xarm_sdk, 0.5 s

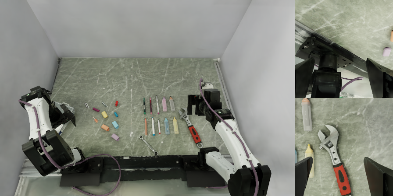R 256 -284 148, 70 2 -72, 2 -100 0, 88. L 144 375 143, -1 -2 -100, 69 -73 1, 88. Camera -179 18 968, 52 -4 -85, -3 -100 3
right.set_servo_cartesian([256.1, -283.9, 147.8, -180.0, -44.2, 1.3])
right.set_gripper_position(846)
left.set_servo_cartesian([144.1, 375.2, 143.5, 179.6, 1.4, 43.4])
left.set_gripper_position(840)

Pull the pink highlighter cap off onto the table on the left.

right.set_servo_cartesian([255.4, -283.5, 147.4, -179.9, -44.0, 1.4])
right.set_gripper_position(850)
left.set_servo_cartesian([146.1, 391.0, 152.3, 179.9, 0.3, 42.1])
left.set_gripper_position(850)
